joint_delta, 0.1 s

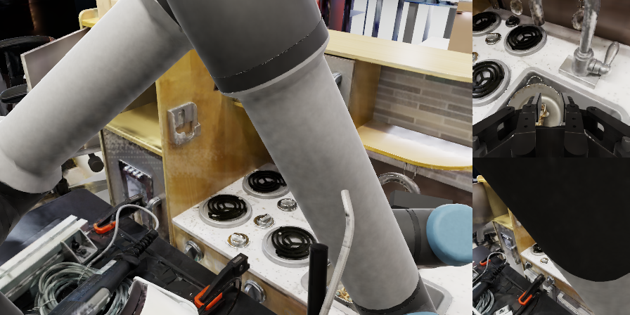R joints -228 -41 103 -153 -46 -80, 633 -252 102, 53 46 -71, 56 -82 -11, 26. Camera -23 -475 656, 63 60 -49, 69 -73 0

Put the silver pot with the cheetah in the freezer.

R492501493529499479501
